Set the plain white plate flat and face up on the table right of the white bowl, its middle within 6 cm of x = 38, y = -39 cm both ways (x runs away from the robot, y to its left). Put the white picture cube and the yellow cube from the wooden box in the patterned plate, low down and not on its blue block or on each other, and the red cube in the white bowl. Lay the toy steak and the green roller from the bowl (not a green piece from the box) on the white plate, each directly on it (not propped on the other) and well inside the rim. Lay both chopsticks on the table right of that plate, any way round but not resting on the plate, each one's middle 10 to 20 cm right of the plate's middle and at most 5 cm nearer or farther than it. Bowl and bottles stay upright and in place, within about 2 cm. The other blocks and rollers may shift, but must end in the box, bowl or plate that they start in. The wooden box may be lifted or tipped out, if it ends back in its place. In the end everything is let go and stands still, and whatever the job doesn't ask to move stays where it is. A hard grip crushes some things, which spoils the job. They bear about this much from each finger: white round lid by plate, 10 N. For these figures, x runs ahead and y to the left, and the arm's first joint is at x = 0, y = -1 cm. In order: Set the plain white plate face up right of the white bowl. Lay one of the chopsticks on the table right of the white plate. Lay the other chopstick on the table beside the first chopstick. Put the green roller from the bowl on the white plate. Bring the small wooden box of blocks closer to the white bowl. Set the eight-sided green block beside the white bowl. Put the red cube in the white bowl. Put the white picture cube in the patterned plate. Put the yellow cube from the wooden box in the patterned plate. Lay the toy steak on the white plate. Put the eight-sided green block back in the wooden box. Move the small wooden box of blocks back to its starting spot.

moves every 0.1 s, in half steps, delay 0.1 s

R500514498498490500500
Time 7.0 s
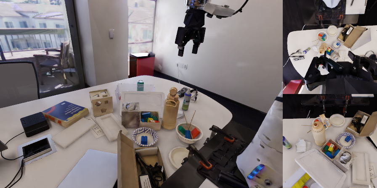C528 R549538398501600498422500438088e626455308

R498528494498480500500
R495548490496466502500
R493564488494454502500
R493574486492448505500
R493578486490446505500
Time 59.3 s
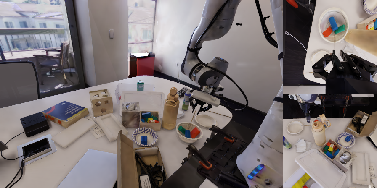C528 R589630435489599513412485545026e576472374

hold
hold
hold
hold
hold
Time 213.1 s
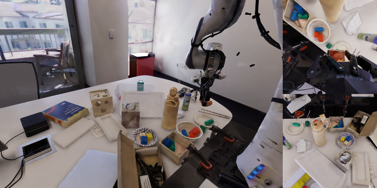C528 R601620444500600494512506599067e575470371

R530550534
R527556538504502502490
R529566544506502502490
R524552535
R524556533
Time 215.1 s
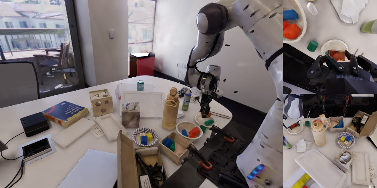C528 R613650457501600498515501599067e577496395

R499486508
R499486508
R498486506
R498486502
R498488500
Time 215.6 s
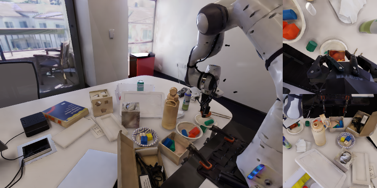C528 R613649458501600499515500599067e577496395

R498490498
R498492496
R498494494
R497498490
R499500490
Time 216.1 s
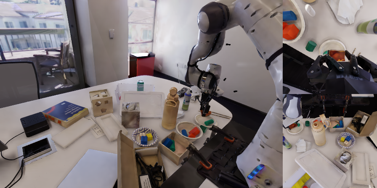C528 R613648459500600500515500599067e577495395

R499500492
R498500494
R498500498
hold
hold
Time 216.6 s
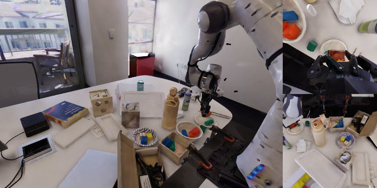C528 R612648458500600500515500599067e577495395

hold
R496518506
R495534512
R495536512
R501546516
R507550518
R511552519
R511546519
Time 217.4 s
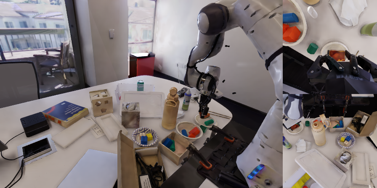C528 R610652457498600498515502599067e578497396

R511542519
R511540519
R509540519
R511536519
R511530519
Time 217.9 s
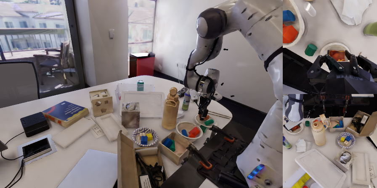C528 R610656457499600498515502599067e578500398

R511526519
R511522517
R509520517
R509518509
R506514500
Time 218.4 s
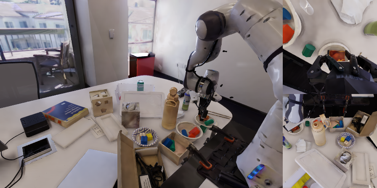C528 R611658459500600499515501599067e578502399

R504508496
R502504496
R500500500
hold
hold
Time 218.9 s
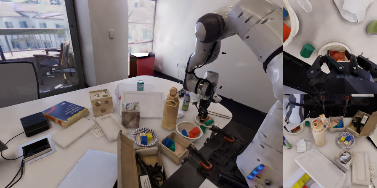C528 R612660459500600499515501599067e578504400

R500498500500500500514
R500498500500500500508
R500498500500500500508
hold
hold
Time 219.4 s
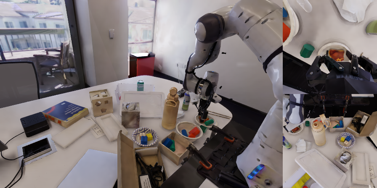C528 R612660459500600500515500599075e578503399

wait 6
R500472500
R500444500
R500420498
R499404490
R495422478
R490448471494502500500
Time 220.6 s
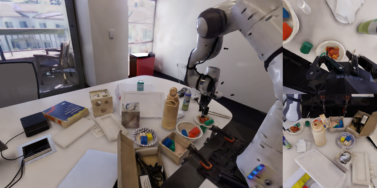C528 R613650463500600503514497599075e578499397

R492472468492504501500
R496488468492504499500
R498492472492504499500
R498492476494504498500
R497490482
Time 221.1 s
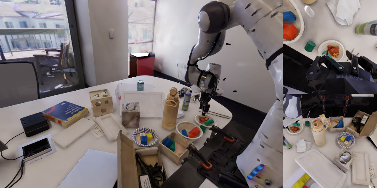C528 R612648460500600501514499599075e578494395

R497492488
R498492494
R500496498
hold
hold
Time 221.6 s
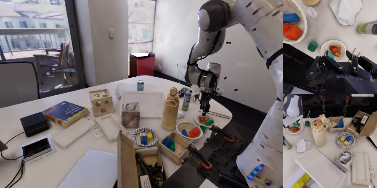C528 R612646458500600500516500599075e577493394

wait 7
R504504496498496500500e504500502
R513508477496488496500e514496505
R525514452492474495500e532486506
R531518428490460493500e553476507
R528514412490444495500e570464506
R516504407492432499500e584452499
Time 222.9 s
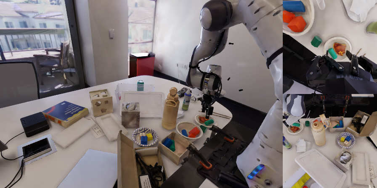C528 R617650449506600493499507600075e582492395

R496492408496422504500e592442490
R475478417501416510500e593436482
R455468427505414514500e589434474
R444460439509416515500e580438469
R439456450511424515500e568444468
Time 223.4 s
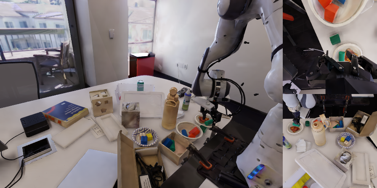C528 R613650434506600494450508586075e596485394

R445458461513438513500e554452468
R458464473511456509500e538464473
R477474485508472505500e523476482
R488482493504486504500
R492488501504494504500
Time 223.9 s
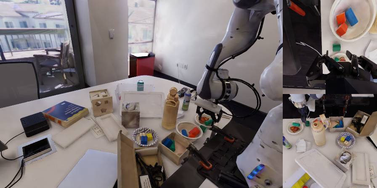C528 R607645429501600498429502570075e604479391

R494492502504496502500
R494494502
R496494502
R496496502
R498496500
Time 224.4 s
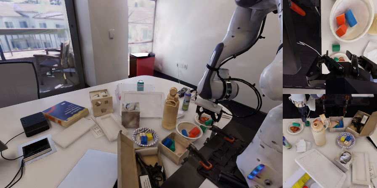C528 R606645429500600500428500569075e604478391

hold
hold
hold
hold
hold
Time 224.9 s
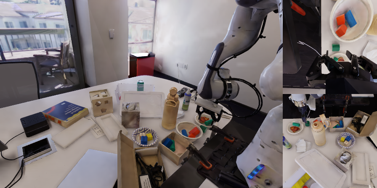C528 R606644429500600500427500569075e605478390

hold
R501518510500500502477
R501536518502498504477
R501552518502498504480
R503564518502498502489
R501564514
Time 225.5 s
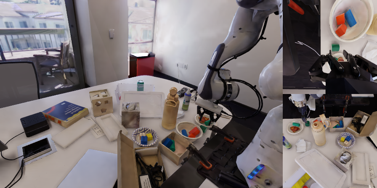C528 R606647430499600501427498568052e606480392

R499562514
R497556514
R497546514
R499542514
R499540512
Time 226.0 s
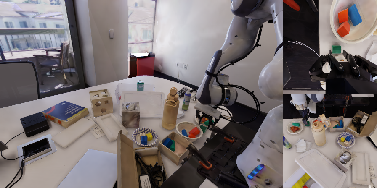C528 R606653430499600502427498568052e607486397

R499540512
R499534510
R501530510
R501524510
R501522510
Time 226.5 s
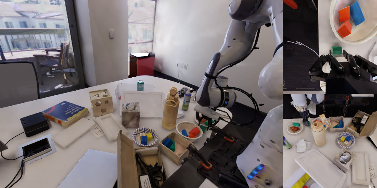C528 R606656430499600502427498568052e607489398

R501520510
R500520504
R500518498
R500514496
R500510498
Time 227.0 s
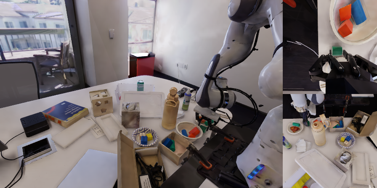C528 R606657430499600502426498568052e607490399

R500506500
R500504502
R500504502
R500504502
R500504502
hold
R500502500500502500460
R500502500500502500460
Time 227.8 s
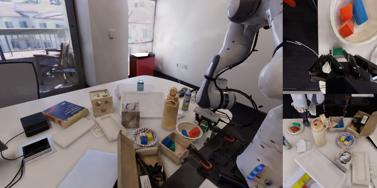C528 R606658430499600502426498568049e607491400

R498500500500502500460
R498500500500502500461
R498500500500502500462
R498500500500502500462
hold
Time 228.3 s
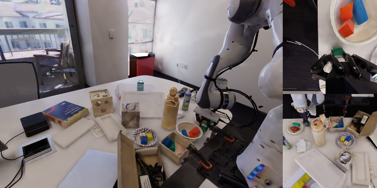C528 R606658430499600502426498568039e607491400

hold
hold
hold
hold
hold
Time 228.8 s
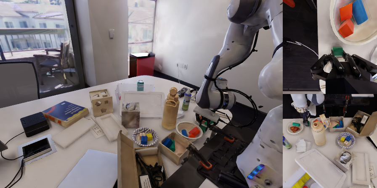C528 R606658430498600502427498568039e607489399

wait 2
R500476500
R500450500
R502412498500504498490
R503378492500508496490
R482356463498514494490
R458344439496518494490
R460378436496514496490
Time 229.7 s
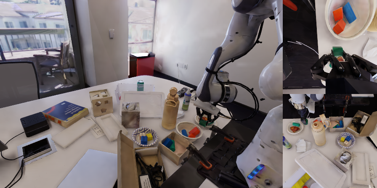C528 R604644432500600504431497572039e603480391

R439392422494514496490
R430404410492516497490
R428418406492516497490
R422428409492516499490
R428438412492516501490
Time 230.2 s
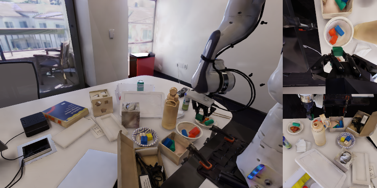C528 R589629421503600501436501577039e592466374

R454452433494514500490
R458462433496516500490
R455470429496516500490
R445474419496518498490
R455478431496514500490
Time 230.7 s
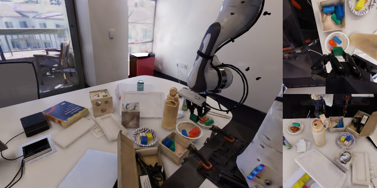C528 R578625411504600500444502583039e586461363

R455490429496514500490
R457502427498514502490
R453510421498516502490
R462508436500512502490
R466526442500512504490
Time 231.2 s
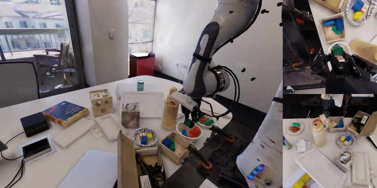C528 R567626400504600499450502587039e581461359

R473540450502512504490
R477548453502512502490
R485550461500510502490
R492540470500508500490
R495534480500506502490
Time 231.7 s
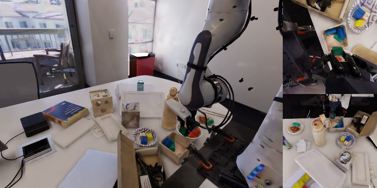C528 R561633391502600501455500589039e576465363

R493528490500506502490
R494524492500506502490
R494520494498506500490
R494518494
R494518496
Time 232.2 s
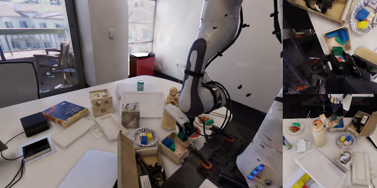C528 R560637389501600500457500590039e573469368

R496518496500504502490
R498516496
R502510498
R504506500
hold
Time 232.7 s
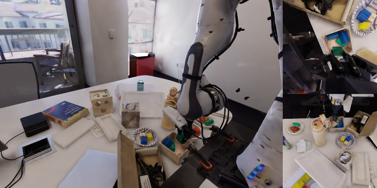C528 R558640388500600500457500591039e571472370

hold
hold
hold
hold
hold
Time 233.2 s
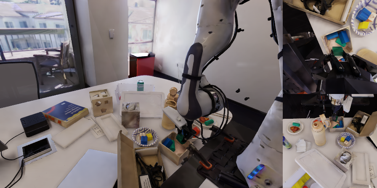C528 R559640388500600500459500591039e571472371

hold
hold
R507516514
R512532525
R512554525
R509568519
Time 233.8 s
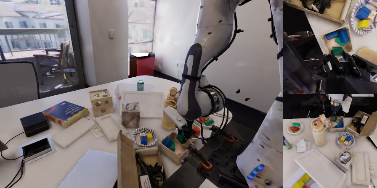C528 R560642390500600501460499592039e571475374

R503560512
R498558504
R494550502
R492544503
R494536502
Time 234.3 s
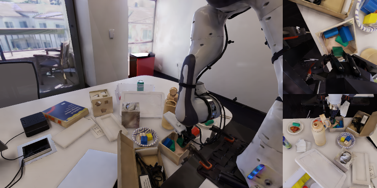C528 R561651391501600500460500592039e568483381

R494530504
R496528504
R496526504
R496524502
R496518502
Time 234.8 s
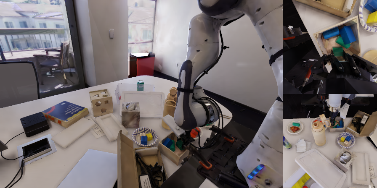C528 R561655391501600500460500592039e567488384

R496512502
R496508502
R496504502
R502504500
R506502496
